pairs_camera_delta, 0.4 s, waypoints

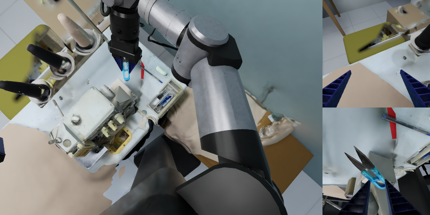R -147 -156 596, -19 48 86, 95 31 4, 32. L -595 129 480, -33 -71 62, 92 -38 7, 103. Camera 727, 2 -4 -100

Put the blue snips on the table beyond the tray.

R: position x=+33 y=+25 z=+33 rotation rx=+1.8 ry=-8.5 rz=-25.4 grip=-32
